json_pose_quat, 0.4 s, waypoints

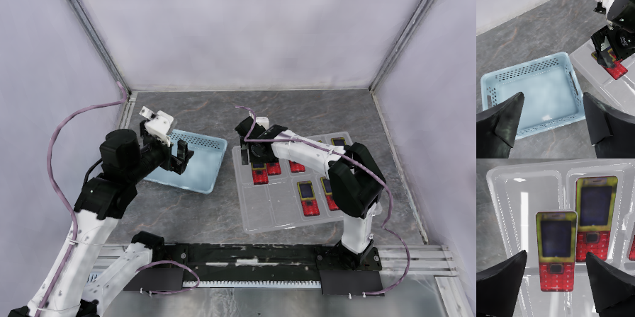R 333 -29 74, 48 3 -87, 7 -100 1, 76. L 255 207 289, 82 -44 -36, -49 -87 -8, 80. Camera -111 18 857, 50 3 -87, 1 -100 -3
{"right": {"position": [0.333, -0.029, 0.074], "rotation": [0.005, -0.967, -0.035, -0.250], "gripper": 0.076}, "left": {"position": [0.255, 0.207, 0.289], "rotation": [0.113, 0.792, -0.234, 0.553], "gripper": 0.080}}

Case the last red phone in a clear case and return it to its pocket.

{"right": {"position": [0.329, -0.031, 0.048], "rotation": [0.004, -0.967, -0.037, -0.252]}, "left": {"rotation": [0.112, 0.792, -0.234, 0.552], "gripper": 0.081}}
